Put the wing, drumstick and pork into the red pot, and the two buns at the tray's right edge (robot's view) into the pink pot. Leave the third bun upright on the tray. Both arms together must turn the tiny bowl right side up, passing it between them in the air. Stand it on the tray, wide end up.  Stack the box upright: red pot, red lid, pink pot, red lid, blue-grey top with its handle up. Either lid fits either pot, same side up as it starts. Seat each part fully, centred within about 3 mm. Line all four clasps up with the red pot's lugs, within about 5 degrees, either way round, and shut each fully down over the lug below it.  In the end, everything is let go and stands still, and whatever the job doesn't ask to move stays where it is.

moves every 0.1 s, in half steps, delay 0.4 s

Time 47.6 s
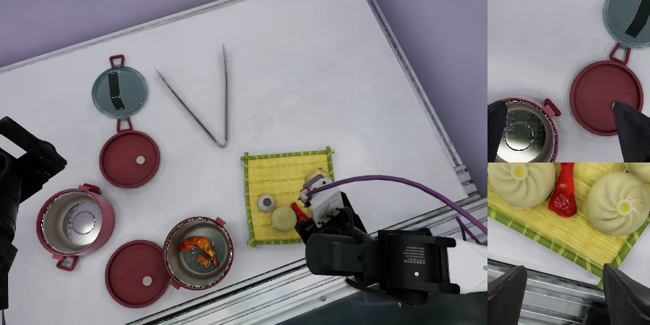C576 R539667259472588538583502556057 L410621288456557569581493558082

hold
R492524506511502506487
R482546509523506514487
R482558509522506516488
R474548508519504517500
R469532510510506518500
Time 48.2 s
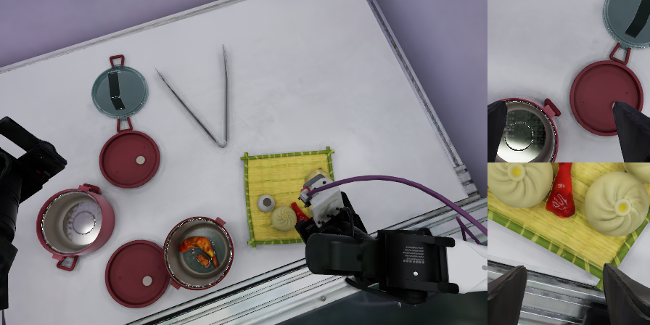C576 R539667259472588538583502556055 L410621288456557569581493558082

R470530507507504515500
R473526505504500512500
R474522508503500510500
R472514514501498509500
R470508519502498507500
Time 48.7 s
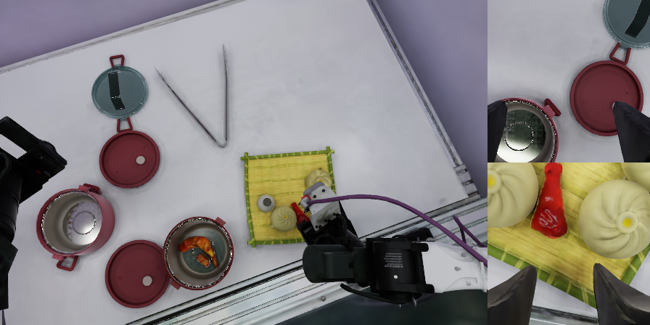C576 R540679261471583548584499554042 L410621288456557569581493558082

R473506522502496505500
R473508518501492504500
R480506508499492502500
R483504500497490501500
R490502492497490501500
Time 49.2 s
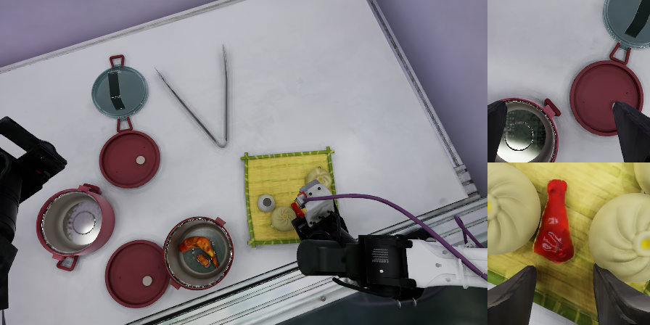C576 R537683264470581550586501551042 L410621288456557569581493558082

R493502491496490501500
R494502492496492501500
R495502490496492499500
R497502490496494499500
R496502492
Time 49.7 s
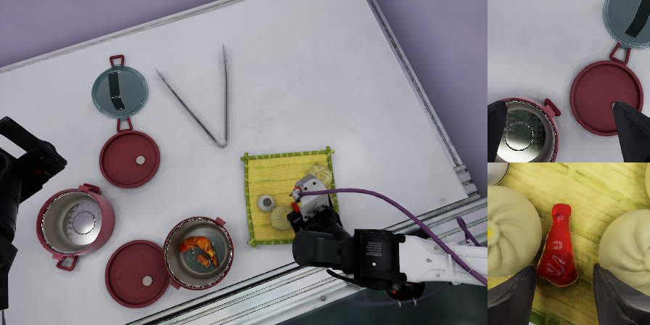C576 R534684267469580551586501551042 L410621288456557569581493558082

R498502493
R498502493
R500502494
R499502496
hold
